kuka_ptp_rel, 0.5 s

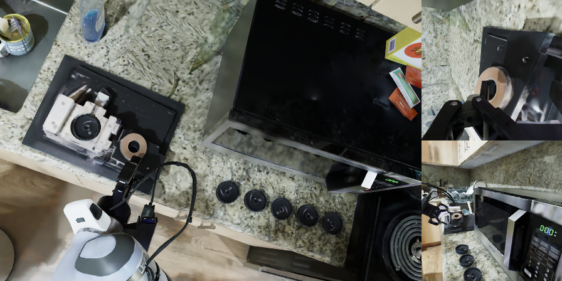R joints 18 13 9 -133 -103 134 43, 586 159 78, 77 -38 -52, -52 10 -85, 72. Camera 452 208 1006, 21 -25 -95, -5 -97 24

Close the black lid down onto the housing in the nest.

PTP_REL {A1 0.03, A2 1.41, A3 -0.33, A4 0.91, A5 -0.44, A6 -0.35, A7 0.09}
GRIP(56.9)
